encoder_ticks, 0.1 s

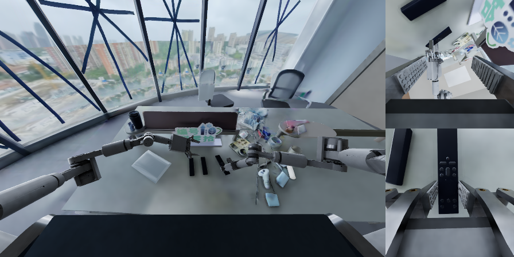R joints -63 64 35 -106 25 67 60, 441 -242 52, 36 15 -92, 29 -96 -4, 37. L joints 42 84 -38 -81 -74 33 -125, 492 -43 222, 12 -86 -50, 92 -9 38, 78. Torso joints 200. Base. Camera 58 -2 811, 73 0 -68, 0 -100 0
1331,2777,2442,844,2329,2808,2730,37,2529,2998,1616,1123,1209,2418,622,78,200,0,0,2048

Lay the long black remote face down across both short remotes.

1337,2746,2461,843,2412,2768,2757,0,2530,3014,1621,1142,1212,2404,635,81,200,0,0,2048
